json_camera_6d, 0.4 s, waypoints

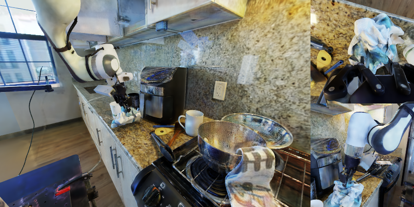R -171 35 707, 17 85 50, -77 -20 60, 48. Camera 386, 0 -94 -33
{"arm": {"position": [-0.171, 0.035, 0.707], "rotation": [-0.614, 0.489, -0.619, -0.771, -0.203, 0.604], "gripper": 0.048}}

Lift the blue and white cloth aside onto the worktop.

{"arm": {"position": [-0.171, 0.034, 0.707], "rotation": [-0.614, 0.489, -0.619, -0.770, -0.203, 0.604], "gripper": 0.008}}
